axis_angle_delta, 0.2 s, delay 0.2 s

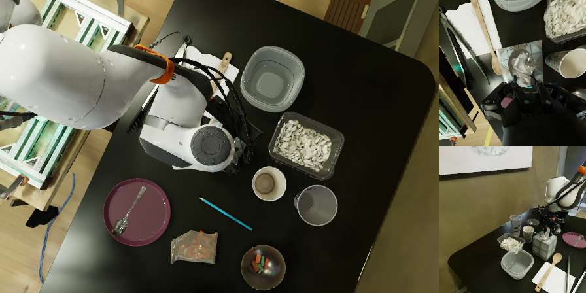R 453 42 143, 0 1 -100, 97 -22 0, 41. Camera 497 -5 1216, -4 7 -100, 89 46 0

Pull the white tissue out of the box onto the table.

position: 0.3 0.1 3.5; rotation: -0.32 0.58 0.75 0.7; gripper: 0.1
